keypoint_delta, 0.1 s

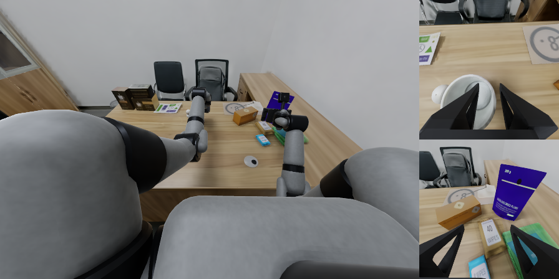R 351 367 558, 12 42 90, 99 0 -13, 89. L -41 420 677, 3 73 68, 100 0 -4, 40. Base. Camera 510, 1 72 69, 100 -1 0

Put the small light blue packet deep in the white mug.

R500500500500500500500500500 L500506498505502499496502499
